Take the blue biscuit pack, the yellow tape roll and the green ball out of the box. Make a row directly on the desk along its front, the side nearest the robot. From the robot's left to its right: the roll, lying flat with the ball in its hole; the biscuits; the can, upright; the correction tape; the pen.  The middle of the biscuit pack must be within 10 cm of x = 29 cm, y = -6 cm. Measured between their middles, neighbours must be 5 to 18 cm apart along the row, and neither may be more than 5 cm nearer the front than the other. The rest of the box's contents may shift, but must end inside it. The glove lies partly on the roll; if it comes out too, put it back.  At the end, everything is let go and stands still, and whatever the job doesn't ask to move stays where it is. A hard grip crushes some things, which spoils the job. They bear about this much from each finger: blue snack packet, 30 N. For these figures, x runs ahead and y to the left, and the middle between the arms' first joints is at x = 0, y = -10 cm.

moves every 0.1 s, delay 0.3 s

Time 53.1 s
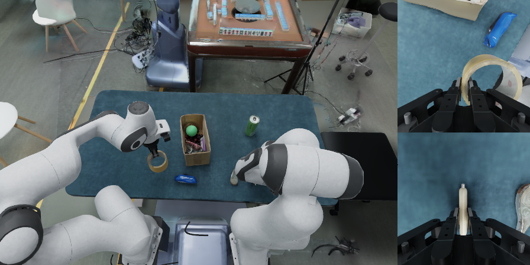C559 R577780353500600500400500502012e565620300 L450736363499600497537497407010e392633269

L501537501503502500490
L501541502502502501490
L499545505502502503490e522478544
L498550507502503503490e529475554
L498542505501502504490
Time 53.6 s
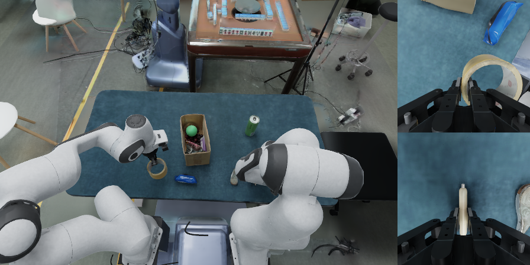C559 R577780353500600500400500502012e565620301 L449748360503600498535497406010e391633272

L498538505501501504490
L497534506502500505490
L497531507502500504490
L496527506502500504490e532486539
L495524505502500505490
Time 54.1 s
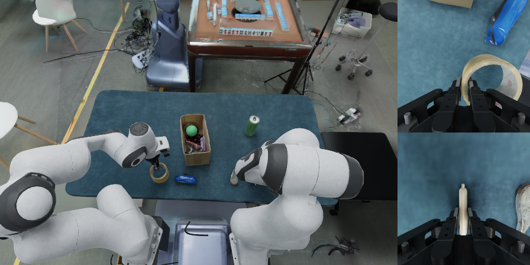C559 R577780353500600500400500502012e565620301 L450761360504600498532497405010e397628283

L496520506502500504490
L496516507503499504490
L496514508503499504490
L495513508503499504490
L495513508503499504490
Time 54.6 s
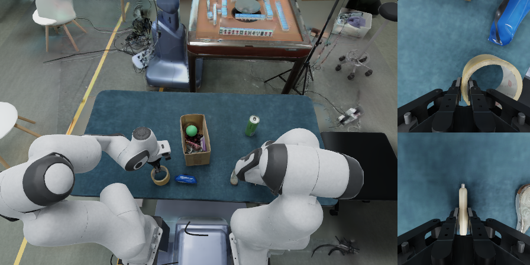C559 R577780353500600500400500502012e565620301 L450769360503600497531496405010e405624293

L496513508503499504490e525495524
L496510508503499504490e521496520
L496507508503499503490
L496503510503499503490
L496502510503498503490
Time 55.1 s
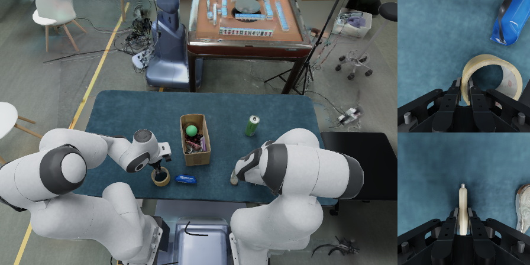C559 R577780353500600500400500502012e565620301 L450773359503600497531496405010e409623298

L496501510503499503490
L496501509503499503490
L496501508503499503490
L497501505502499503490
L497502502
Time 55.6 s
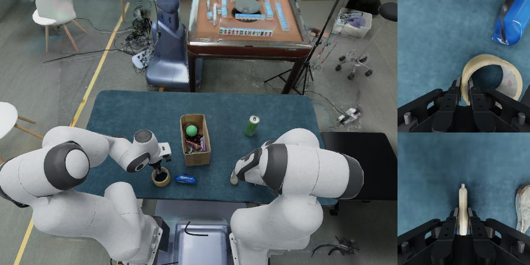C559 R577780353500600500400500502012e565620301 L450773361503600498531497405010e411623300

L498501500
hold
hold
hold
L502499500
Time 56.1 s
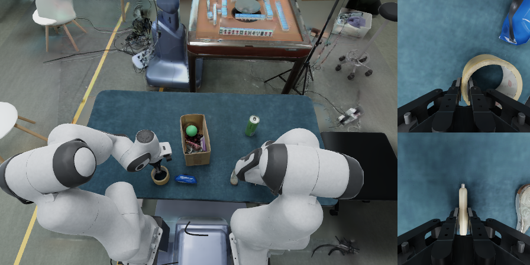C559 R577780353500600500400500502012e565620301 L449774362499600500532500405010e413622302

L502499500
L502499500
L502499500
L502499499
L502499499
L502499499
L502499499
L502499499
L502499499
L502499499
L502499499
R500500500500500500524 L502499499500500499520
R500500500500500500524 L501499499500500499520
R500500500500500500524 L500500499500500500520
R500500500500500500515 L499500499500500500511
L499501498
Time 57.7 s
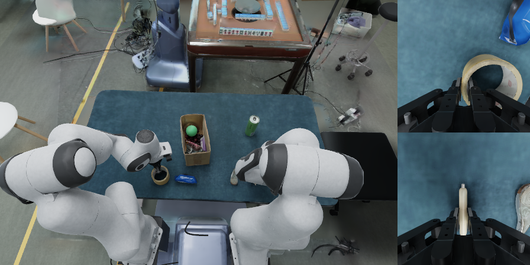C559 R577780353500600500400500502021e565620301 L449774362500600500532500405019e413622302

L499501498
L499501498
L499501498
L499501498
L499501498
L500501498
hold
R500489500500496500500 L500488499500503501500
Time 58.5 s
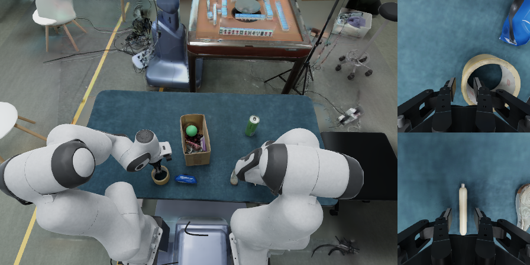C559 R577780353500600500400500502036e565620300 L449773362500600500532500405030e413622301

R500477500500493500500 L499476500501506502500
R500456506500486500540 L505454506502512504537
R501435512501480500540 L513437513504516503537
R501422525502476500540 L524427524505520503537
R501418534503474500536 L531424532505522503525e449526476
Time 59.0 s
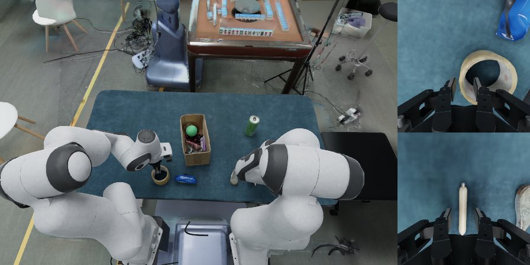C559 R576778354500600498400500497036e565620296 L448770361495600500526501404030e408624296

R500424541503473501524 L538430536504524504513e471516503
R498434545501471501512 L545439538501525505500
R496452544500474502500 L548457536499524506500
R496467543499476502500 L547471534499521507500
R496478542498479502500 L543482533498519508500
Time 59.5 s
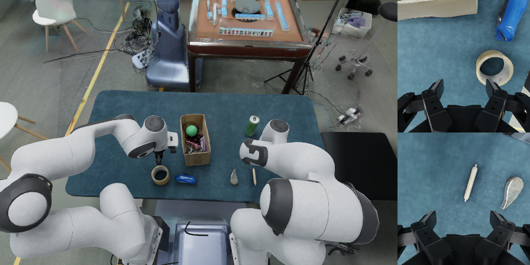C559 R578752368502600501405502468085e562617278 L457744372490599511502512401067e394629286

R495489531497483502500 L531492526498514508500
R495495534497484502500 L530499529497513509500
R494498537497484502500 L532502532498513508500
R494497543498483502500 L537503536498515508500e565480536
R494497536498486503500 L534504532499512506500
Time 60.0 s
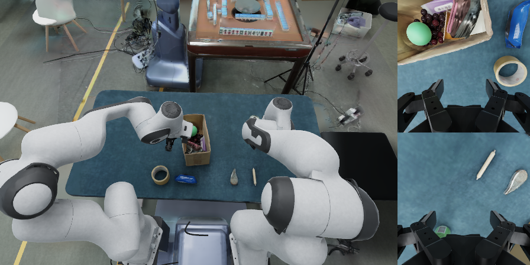C559 R579742383502600502415503447085e563618282 L470734382487598517481515403067e399627296

R494498538498485503500 L536504534499512506500
R493498540498484503500 L539505536500512506500
R492498545498483503500 L541505540501513506500
R491498537498486504500 L535504535501511507500
R490498538498487504500 L533507535503512508500
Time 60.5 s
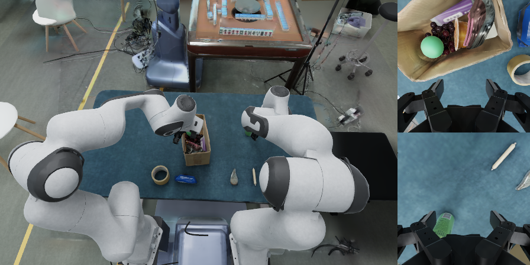C559 R581741397503600501425504434085e564619294 L480734392485597519468513406067e413623304

R490498536498487505500 L531508533503512508500
R489497534498487505500 L529509531504512508500
R488496531499488505500 L525507530505511508500
R487496527499490505500 L522505528506510508500
R486496518499492505500 L518502523505508507500
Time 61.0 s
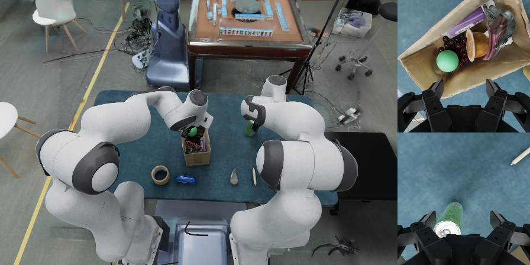C559 R582742410504600501436503423085e564622306 L491737400484597519456511411067e434620306

R485495514499493505500 L515503518505508506500
R485495512499494505500 L513503514504508505500
R485494511499494505500 L512504511503508503500
R485494511499494505500 L510505510502507502500
R485494512499494506500 L510506510502507502500
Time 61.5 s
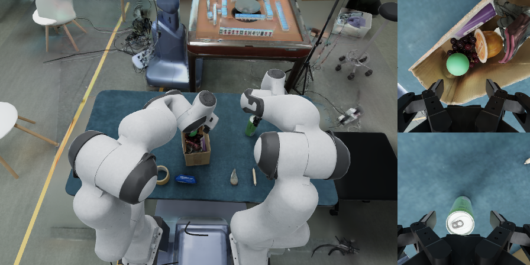C559 R583742418505600500442503418085e565625313 L494740405480595524449511415067e453621303

R485494512499494506500 L510507510502507502500
R485494510499495506500 L510506509503506502500
R485494507500496505500 L510505508503505502500
R485494504500497505500 L509504506502504502500e526507494
R484494502500497505500 L509504505502504502500
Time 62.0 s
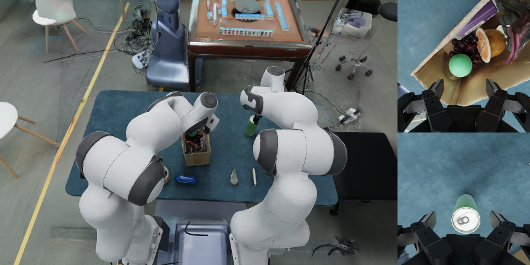C559 R583742421505600500446502416085e565626315 L495741406480594526444511418067e457622303

R484493501500497505500 L509503505502504501500
R485493501500497505500 L509502506502504501500
R487494501500498505500 L507501505502503502500
R491495500500498503500 L504500504
R496496499 L502499503
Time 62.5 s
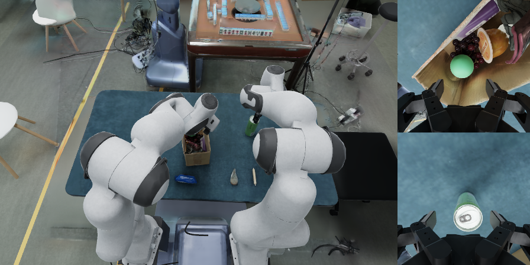C559 R582742422503600500447501415085e565627316 L496742407481594527442511419067e460623302

R499497498 L501498503
R500498497 L500498502
R501498497
R501498497
R501498497 L499500498
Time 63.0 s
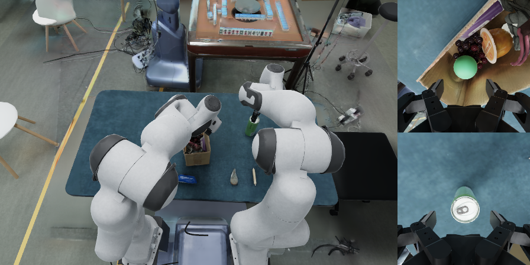C559 R579741423500600500449500414085e564627316 L498742408479593530441512420067e464624301

R501499498 L500500497
R501500498 L500500497
R501501498 L500500497
R500501498 L500500497
R500501498 L500500497
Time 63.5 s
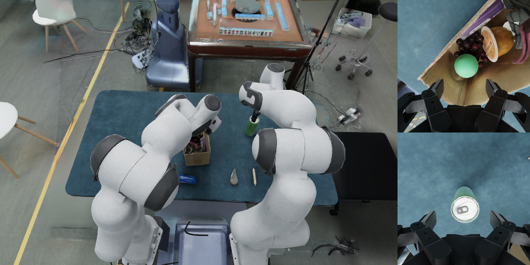C559 R579741423500600500448500414085e564626316 L497742409479593530441512420067e464624301

R499501498 L500500497
R499501498 L500500497
L500500497
L501500497
L501500498
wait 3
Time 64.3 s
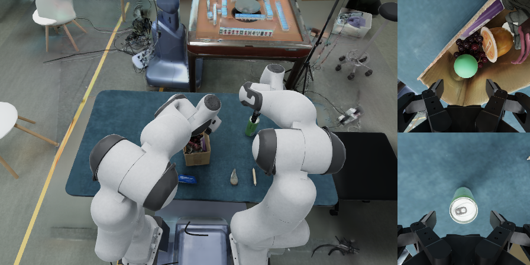C559 R579741422500600500448500414085e564626316 L497742408479593529441511420067e464624301

hold
hold
R499510501 L497511501499500497500
R498518501 L494521503498499494500
R497528501 L492530506498499493500
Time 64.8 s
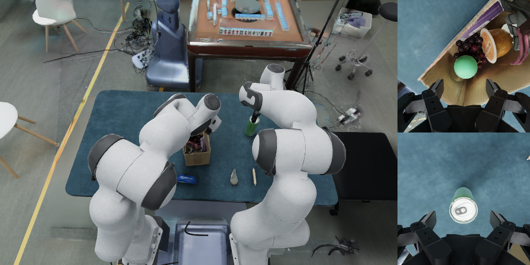C559 R579741422500600500448500414085e564626316 L498742408479594529441511420067e463623301

R498535502 L490536510499500494500
R499534504 L489538513
R499530506 L490540515
R499521507 L493532514503499503500
R499515507 L494531514504499504500
